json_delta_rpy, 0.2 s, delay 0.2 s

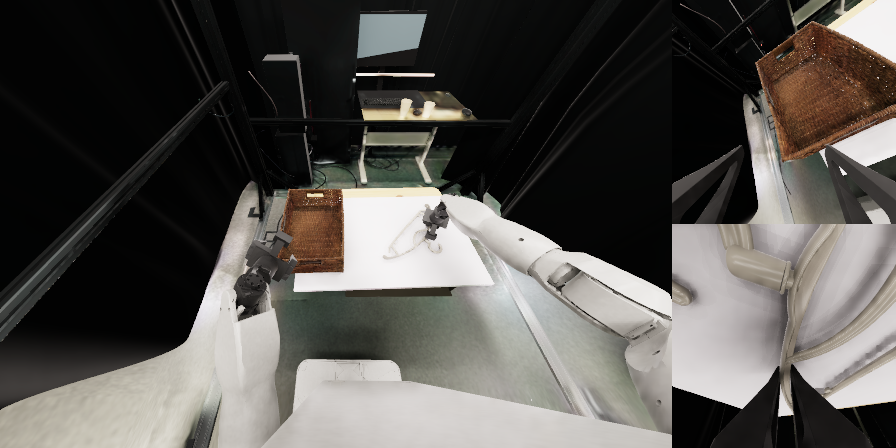R 703 -387 14, 22 -11 -97, 45 89 0, 12. L 451 248 216, 81 -1 -59, -32 -85 -42, 90. Camera 161 61 744, 60 0 -80, 1 -100 0

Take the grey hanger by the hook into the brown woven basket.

{"right": {"position": {"x": 1.1, "y": 10.9, "z": 30.2}, "rotation": {"roll": 0.2, "pitch": 0.2, "yaw": -0.8}, "grip": 0.00}, "left": {"position": {"x": 6.4, "y": -28.6, "z": 2.4}, "rotation": {"roll": 5.7, "pitch": -3.2, "yaw": -5.0}, "grip": 0.91}}
